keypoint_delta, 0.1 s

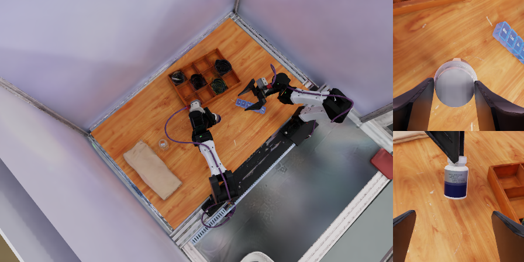R 251 1279 477, -93 1 -38, -38 1 93, 80. L 79 1331 413, 21 60 77, 83 -53 19, 38. Camera 1467, 1 97 24, 100 -1 0

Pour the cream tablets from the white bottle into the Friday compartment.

R501500500495500507501501499 L497492497517453509552461521
